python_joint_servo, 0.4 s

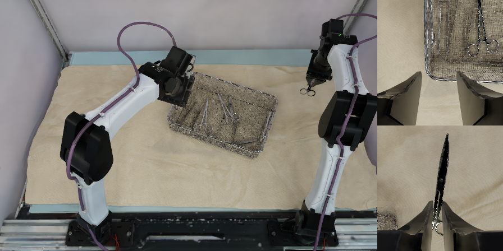R joints -10 131 126 -61 5 9, 501 -403 114, 38 -16 -91, -36 -93 2, 11. L joints -33 109 97 -47 -10 -9, 393 78 151, 52 -14 -84, -34 -94 -5, 44. Camera -174 27 934, 52 1 -86, 0 -100 -1
right.servo_j([-0.170, 2.294, 2.195, -1.071, 0.091, 0.162])
right.gripper.move(0.011)
left.servo_j([-0.572, 1.908, 1.695, -0.826, -0.171, -0.160])
left.gripper.move(0.044)

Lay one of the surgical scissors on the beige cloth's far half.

right.servo_j([-0.301, 2.462, 2.350, -1.040, -0.125, -0.313])
right.gripper.move(0.000)
left.servo_j([-0.610, 2.198, 2.074, -1.069, -0.224, -0.115])
left.gripper.move(0.035)
